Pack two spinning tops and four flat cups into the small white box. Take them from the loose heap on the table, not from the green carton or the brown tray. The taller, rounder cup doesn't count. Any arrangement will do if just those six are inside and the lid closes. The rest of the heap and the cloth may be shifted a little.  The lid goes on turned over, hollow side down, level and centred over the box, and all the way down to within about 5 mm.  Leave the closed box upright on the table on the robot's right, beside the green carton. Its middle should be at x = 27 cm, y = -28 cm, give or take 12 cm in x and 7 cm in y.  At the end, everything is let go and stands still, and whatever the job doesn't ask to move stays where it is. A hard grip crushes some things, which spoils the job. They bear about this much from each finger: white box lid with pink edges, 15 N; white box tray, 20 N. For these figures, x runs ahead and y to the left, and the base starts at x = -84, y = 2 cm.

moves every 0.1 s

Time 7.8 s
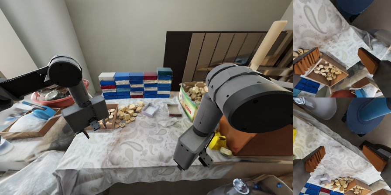C534 R534594292500600499422499438068 L444596323500600500428500431069 E500534

B518493498
B518493498
B517494498
B517494498
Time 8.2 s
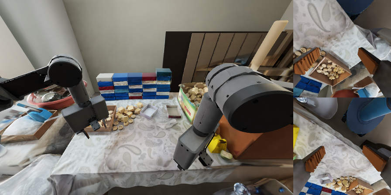C534 R535593289500600499422499437068 L444595319500600500429500430069 E500534

B517494498
B518493498
B518493497
B518493497
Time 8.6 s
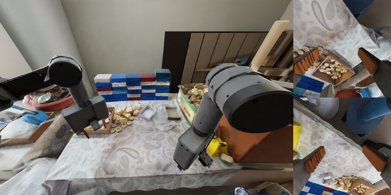C535 R533600291500600499422499437068 L442602321500600500428500430069 E500534

B518493498
B518493498
B517494498
B517494498
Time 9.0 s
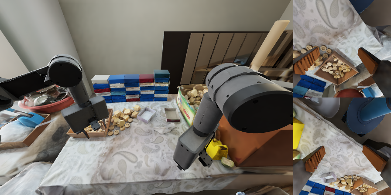C534 R535595295500600499422499437068 L444596325500600500429500430069 E500534

B517494497
B518493498
B518493498
B518493498
